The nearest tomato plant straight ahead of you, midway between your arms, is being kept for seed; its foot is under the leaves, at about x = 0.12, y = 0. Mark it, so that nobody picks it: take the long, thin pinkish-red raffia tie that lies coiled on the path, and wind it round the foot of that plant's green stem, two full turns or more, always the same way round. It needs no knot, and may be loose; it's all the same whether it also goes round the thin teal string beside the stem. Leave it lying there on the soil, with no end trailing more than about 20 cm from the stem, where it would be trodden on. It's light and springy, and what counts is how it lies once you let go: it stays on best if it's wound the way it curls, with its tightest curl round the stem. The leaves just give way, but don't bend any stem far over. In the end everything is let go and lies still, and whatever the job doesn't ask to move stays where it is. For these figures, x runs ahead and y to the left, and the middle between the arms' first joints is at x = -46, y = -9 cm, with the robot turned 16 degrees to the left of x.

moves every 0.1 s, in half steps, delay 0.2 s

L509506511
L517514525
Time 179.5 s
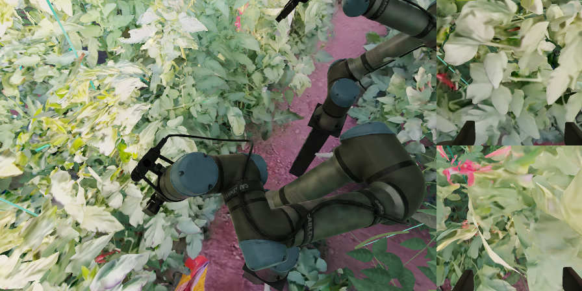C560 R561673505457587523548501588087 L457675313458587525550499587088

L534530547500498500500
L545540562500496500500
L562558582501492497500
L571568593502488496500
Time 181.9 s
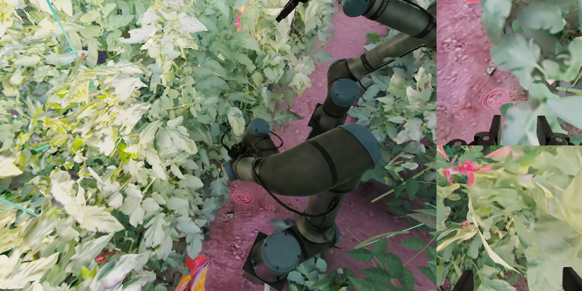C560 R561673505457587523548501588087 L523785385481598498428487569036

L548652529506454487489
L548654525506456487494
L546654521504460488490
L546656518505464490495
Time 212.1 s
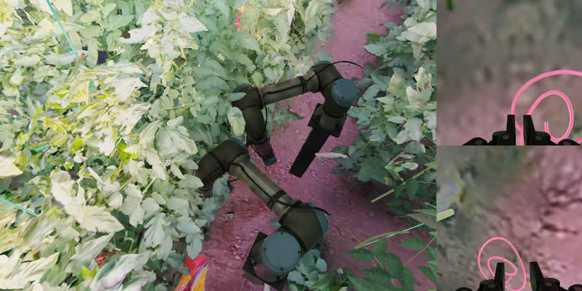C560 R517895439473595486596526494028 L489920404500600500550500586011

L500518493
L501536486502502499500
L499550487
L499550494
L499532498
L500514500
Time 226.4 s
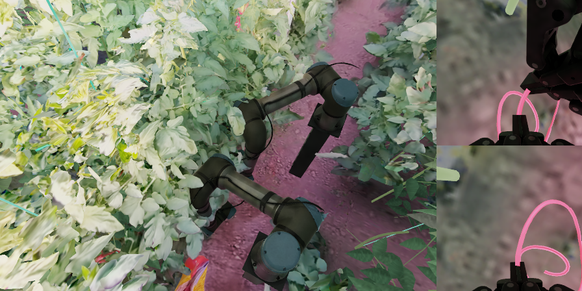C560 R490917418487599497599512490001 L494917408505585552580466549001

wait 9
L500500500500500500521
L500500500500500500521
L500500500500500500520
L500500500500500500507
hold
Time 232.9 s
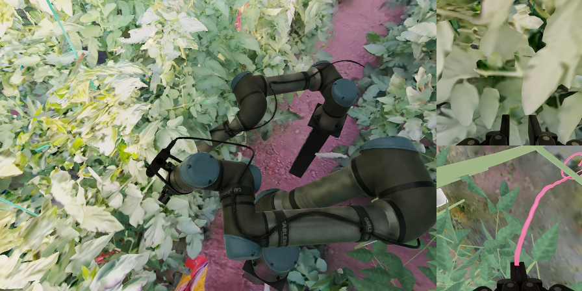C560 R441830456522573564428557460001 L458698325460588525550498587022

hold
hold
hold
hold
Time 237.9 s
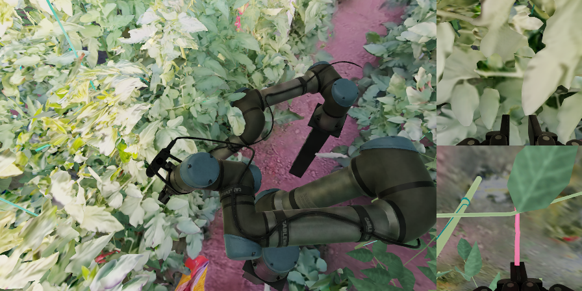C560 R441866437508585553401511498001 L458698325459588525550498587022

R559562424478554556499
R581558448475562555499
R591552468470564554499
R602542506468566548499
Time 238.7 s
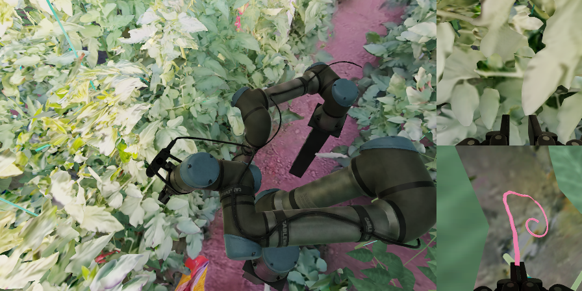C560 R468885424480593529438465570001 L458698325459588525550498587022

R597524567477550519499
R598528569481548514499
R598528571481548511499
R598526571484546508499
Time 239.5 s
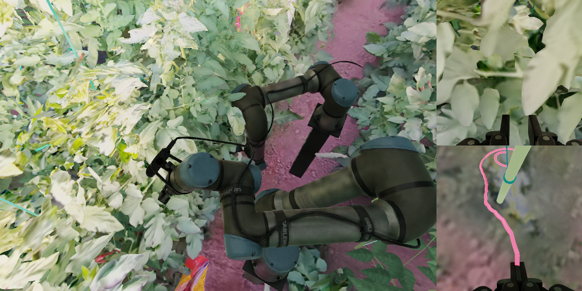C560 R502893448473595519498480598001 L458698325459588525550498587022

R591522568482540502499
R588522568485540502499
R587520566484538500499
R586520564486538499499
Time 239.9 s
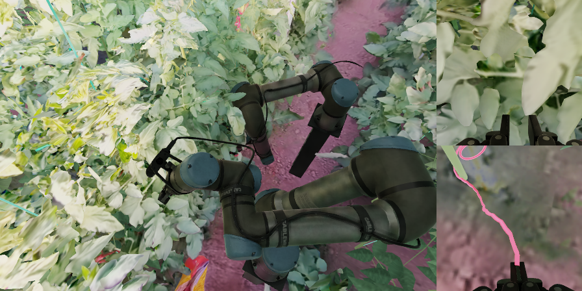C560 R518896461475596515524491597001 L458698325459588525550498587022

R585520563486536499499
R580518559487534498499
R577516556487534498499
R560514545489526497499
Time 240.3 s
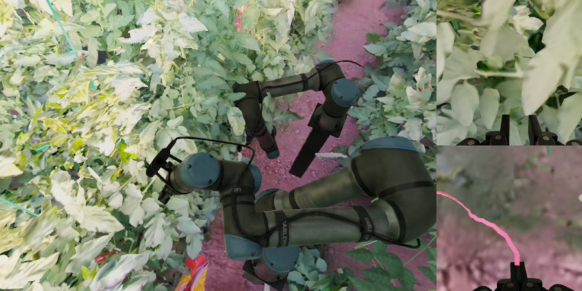C560 R533900472478597511546500589001 L458698325459588525550498587022

R550512535492520498499
R527508517496510498499
R514504508
R504502500
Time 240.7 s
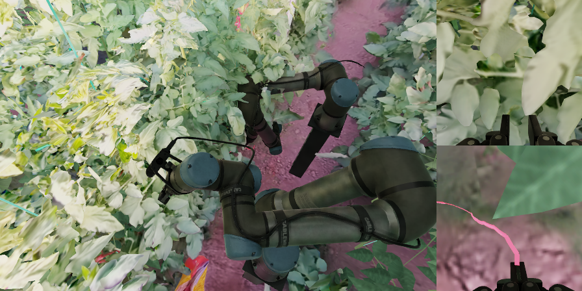C560 R542901480481598509559505580001 L458698325459588525550498587022

hold
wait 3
R495488491501498502499
R489474486501496502499
R479444473503492501499
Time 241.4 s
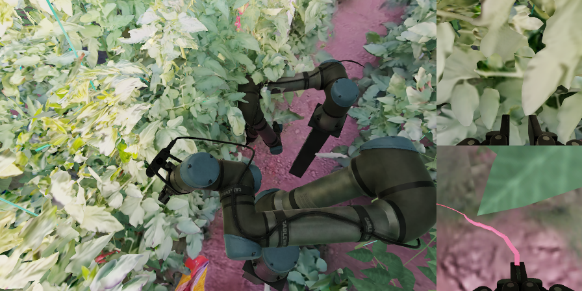C560 R543902480481598509561505579001 L458698325459588525550498587022

R470426467504488500499
R461406456506484501499
R455398450507484503499
R449390444507482503499
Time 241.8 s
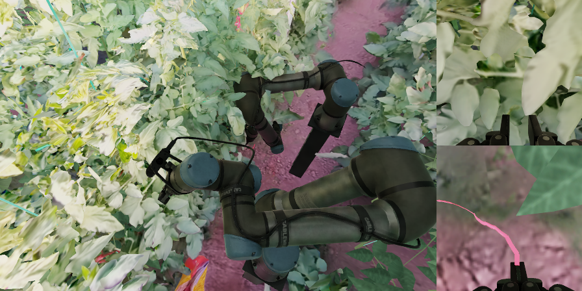C560 R540892476480598510556503583001 L458698325459588525550498587022

R448390443507482500499
R445390440507480500499
R444390438509480499499
R438392433510480501499
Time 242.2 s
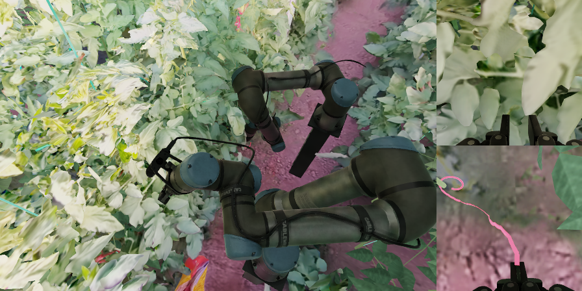C560 R531872466478597511546500589001 L458698325459588525550498587022

R434394430510478501499
R425402424510476501499
R420408423511474498499
R407424416511474498499
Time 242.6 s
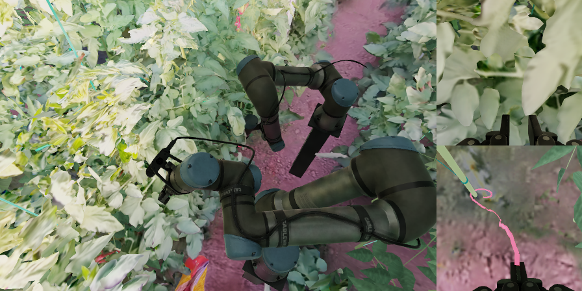C560 R520853454476596514534495594001 L458698325459588525550498587022

R398434415512472500499
R389460411513470499499
R384476409516470495499
R377492414519472489499
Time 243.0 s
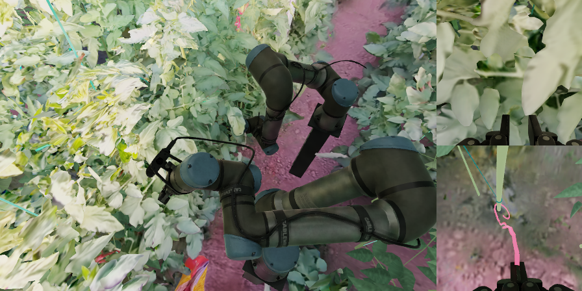C560 R503840439475595517518487598001 L458698325459588525550498587022

R375492419522472486499
R372496433527472479499
R372500440529472475499
R366498460532472468499
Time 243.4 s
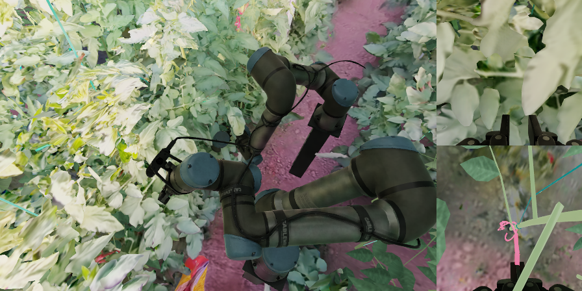C560 R481837423478594524499475597001 L458698325459588525550498587022

R366498477533472466499
R371492518530470458499
R379490548528470454499
R408488587524472450499
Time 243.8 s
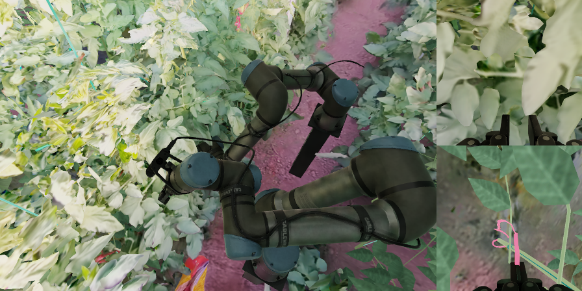C560 R456837416491591540475459588001 L458698325459588525550498587022

R430488604521474450499
R473492620515482448499
R500496619515486451499
R537502611510494454499
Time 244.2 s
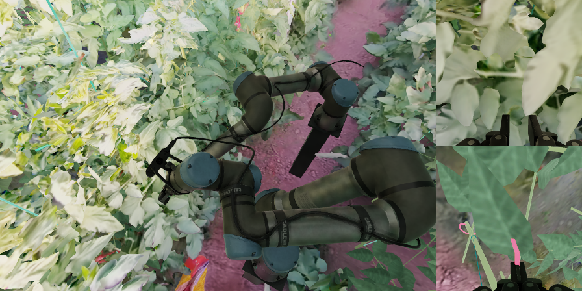C560 R440834431510584553448459575001 L458698325459588525550498587022

R551502602507496458499
R562502586503500463499
R562502579502500466499
R553502559500502474499
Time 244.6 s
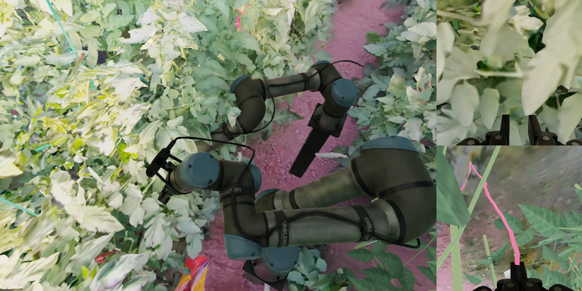C560 R446834451530575559434471570001 L458698325459588525550498587022

R543502547500502481499
R521500522499502491499
R509498511
R498496501
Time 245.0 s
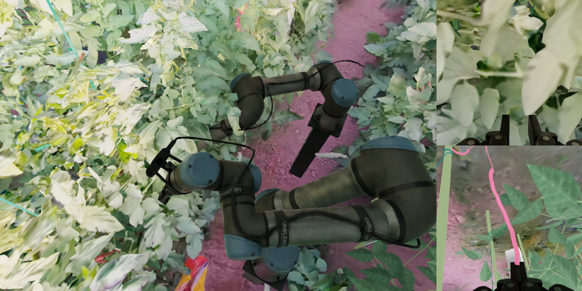C560 R455834461542569559431481570001 L458698325459588525550498587022

R502502503
hold
R498516504
R498534504501500502499
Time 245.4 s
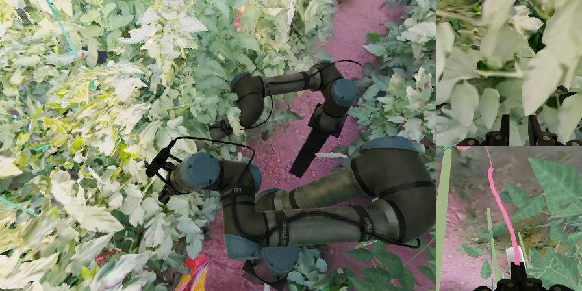C560 R455834461542569559431482570001 L458698325459588525550498587022

R491566501501498506499
R486586499501498509499
R468600475495488510499
R456602454491480508499
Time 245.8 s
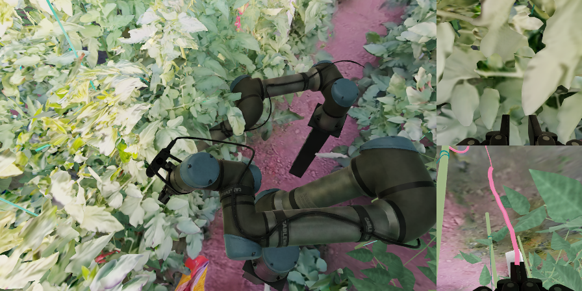C560 R454841462540569560431480570001 L458698325459588525550498587022

R447596429478456499499
R445588419471438492499
R456582405467420485499
R463580398470416486499
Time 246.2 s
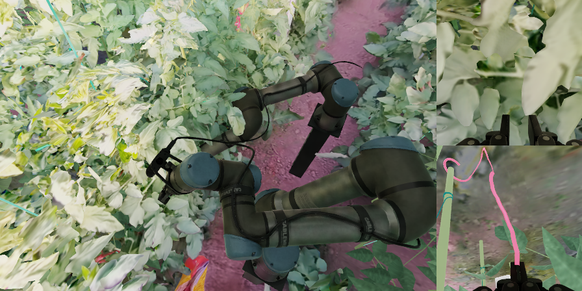C560 R446859453528576559420484558001 L458698325459588525550498587022

R498578393472422489499
R520568391472430496499
R565564406474436500499
R586560422478438502499
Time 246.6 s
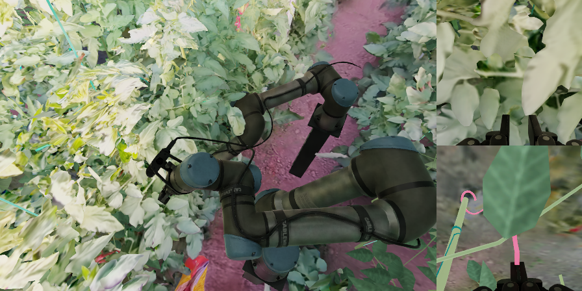C560 R442874435506585552401498514001 L458698325459588525550498587022

R610552454482440502499
R614548472484442500499
R620540501487442498499
R620540516488444500499
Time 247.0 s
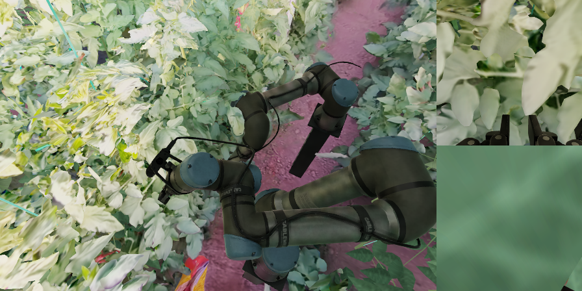C560 R458885423488592538403497476001 L458698325459588525550498587022

R611538540491444501499
R601542553492446502499
R586550576495448503499
R572556587494450506499
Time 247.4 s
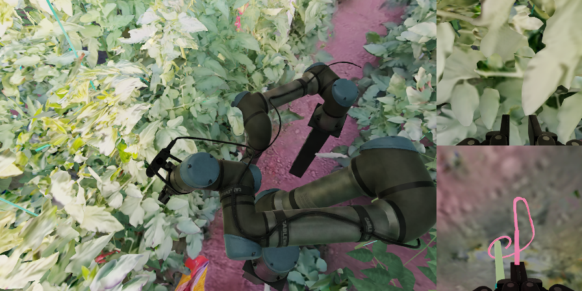C560 R479892426476594525418494443001 L458698325459588525550498587022

R548560597496450509499
R535564598497450511499
R510566600497452511499
R497564598497454511499
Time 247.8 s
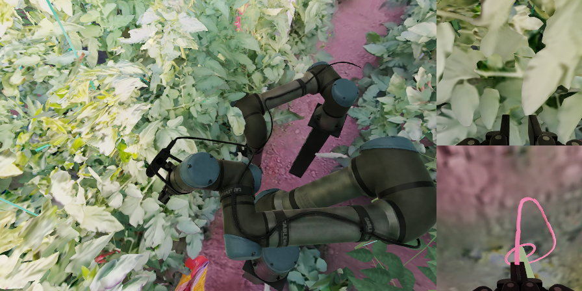C560 R490902442466593512441488420001 L458698325459588525550498587022

R469556594496458512499
R454548589496460509499
R424536568489466505499
R414530551485472498499
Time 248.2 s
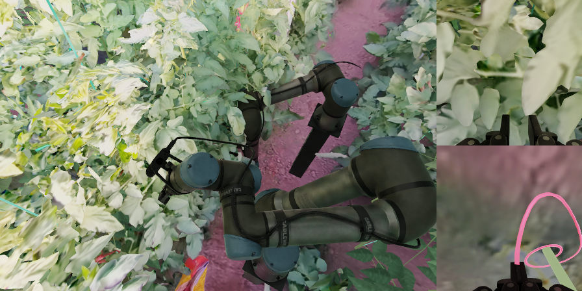C560 R488913459457590499467483407001 L458698325459588525550498587022

R407524517482468494499
R412524495484460493499
R437520478497442499499
R459516476507432507499
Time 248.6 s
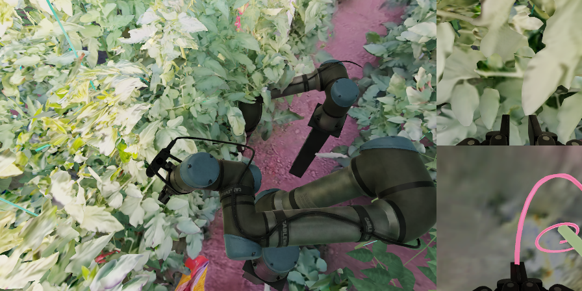C560 R472918467460590482486475404001 L458698325459588525550498587022

R480514475517418516499
R483512475517416520499
R488510477519412523499
R490510476520412525499
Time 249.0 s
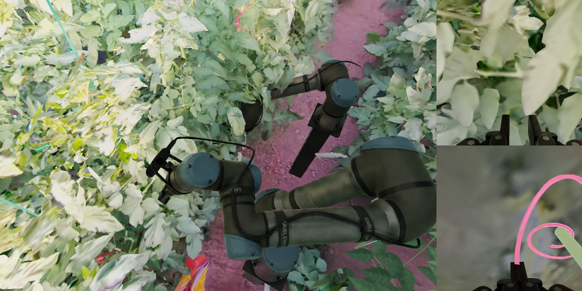C560 R464921462467589469530479407001 L458698325459588525550498587022

R493510476521412527499
R494510478519412528499
R495508477518414529499
R495508477517414532499
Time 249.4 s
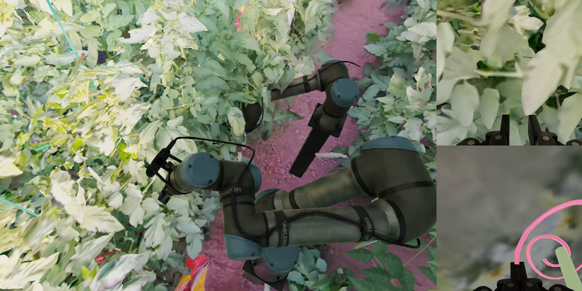C560 R462923458471588463577499437001 L458698325459588525550498587022

R496508479515416533499
R495508480515418533499
R497508483512432528499
R499506487509444523499
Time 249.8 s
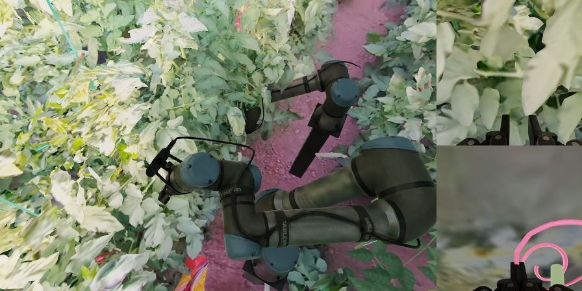C560 R461924454475587458597521487001 L458698325459588525550498587022

R500506488506458517499
R499504491504464514499
R500504496502480508499
R502502499502492503499
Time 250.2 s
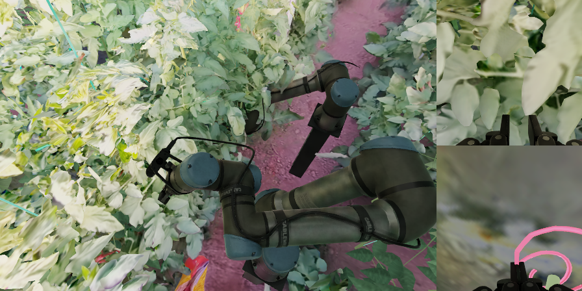C560 R460925452478586455591535522001 L458698325459588525550498587022

hold
hold
R496496498
R496496498
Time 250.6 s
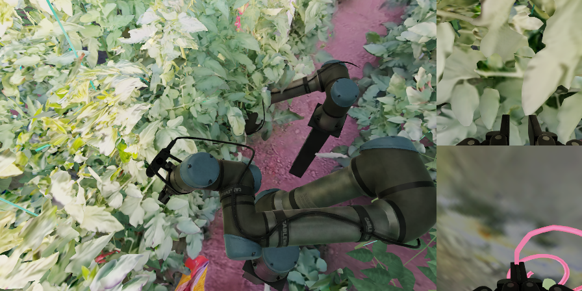C560 R461925451478586454589537527001 L458698325459588525550498587022

hold
hold
hold
hold
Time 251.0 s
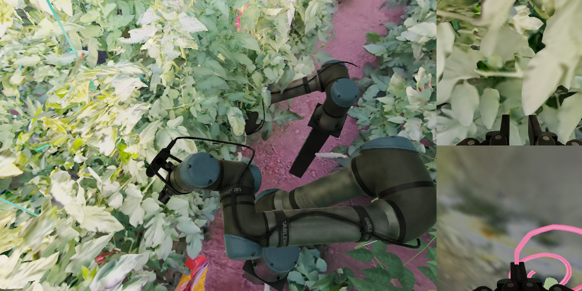C560 R461925451478586454589537527001 L458698325459588525550498587022

R500500500500500500521
R500500500500500500521
R500500500500500500520
R500500500500500500506
hold
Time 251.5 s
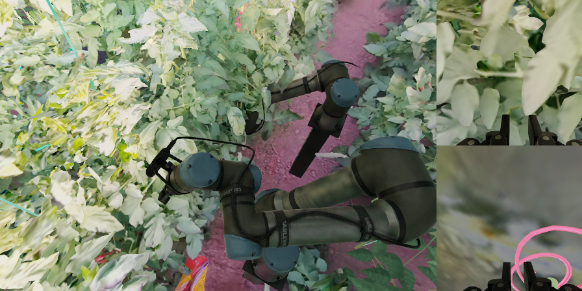C560 R460925451478586454589537527019 L458698325459588525550498587022

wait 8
R501488509
R502474515
R507448531
R511432538
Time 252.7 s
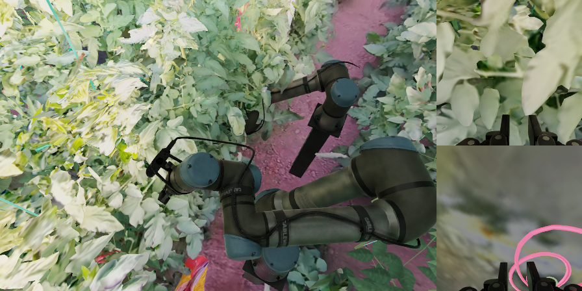C560 R461924452478586454589537527022 L458698325459588525550498587022

R528416546
R540412546501500502500
R560408545510498508500
R569408540518498515500
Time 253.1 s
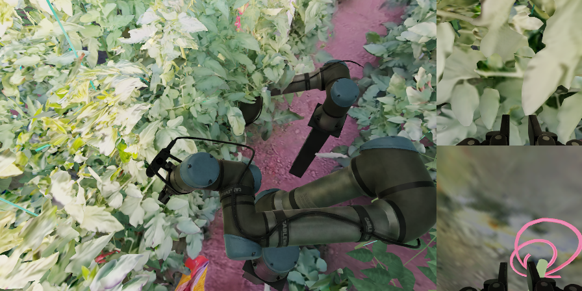C560 R464912458478586455589537527022 L458698325459588525550498587022

R582406534529496520500
R584404530534494521500
R589402518537492522500
R590402513539492521500
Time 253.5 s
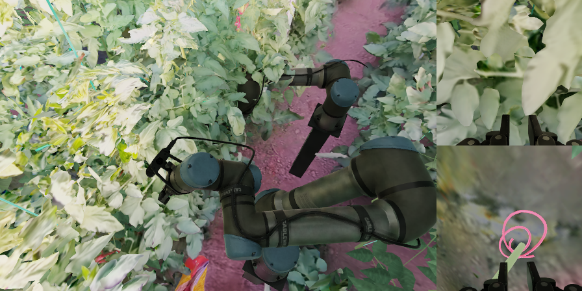C560 R477895465471589465585541534022 L458698325459588525550498587022

R591398496534490517500
R589394485531488512500
R580392463528484507500
R572392449528484504500
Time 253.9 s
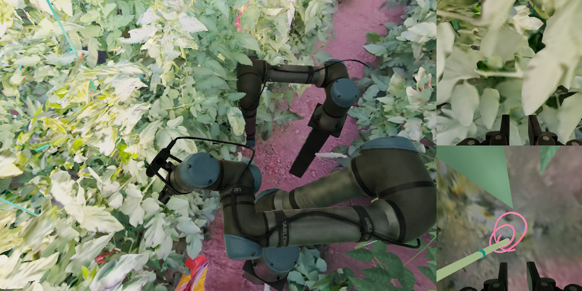C560 R494876467461591484577541548022 L458698325459588525550498587022

R561396435527482502500
R555400429525482499500
R541416433521482496500
R533426440518484496500
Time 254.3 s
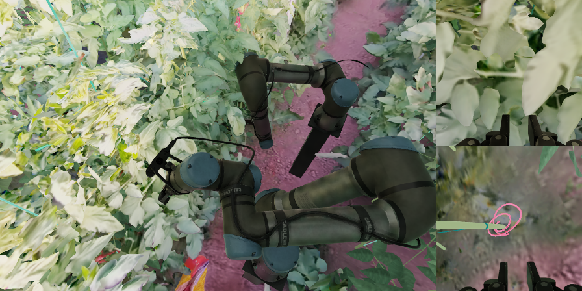C560 R507857457460592496571534562022 L458698325459588525550498587022

R522448456512488497500
R517462466508492498500
R507482484
R505492492
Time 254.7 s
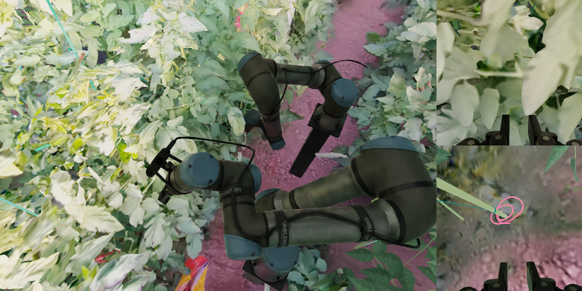C560 R512844447462593502565525572022 L458698325459588525550498587022

R501500502
hold
hold
hold
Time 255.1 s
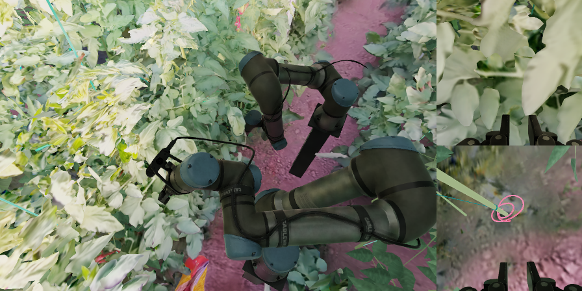C560 R513842445463593502564524573022 L458698325459588525550498587022

hold
hold
hold
hold
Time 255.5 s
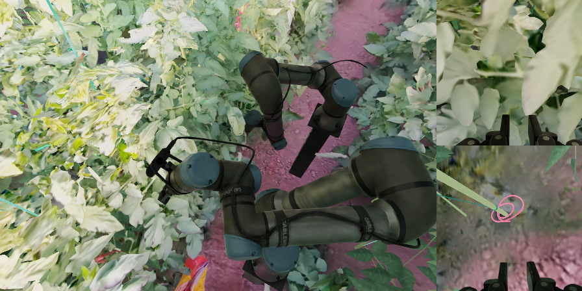C560 R513842446463593502564524573022 L458698325459588525550498587022

hold
hold
hold
hold
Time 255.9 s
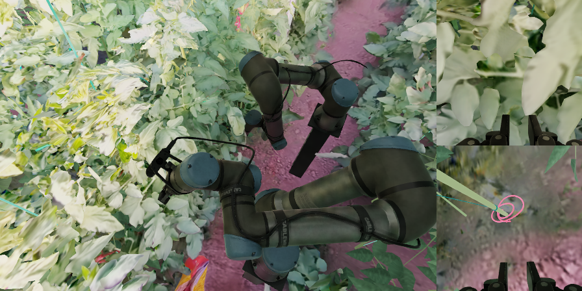C560 R513842446463593502564524573022 L458698325459588525550498587022

hold
hold
hold
hold
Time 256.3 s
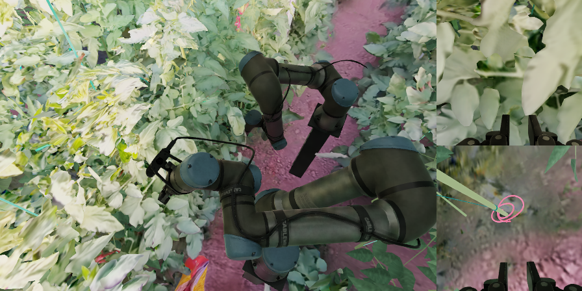C560 R513842446463593502564524573022 L458698325459588525550498587022

done
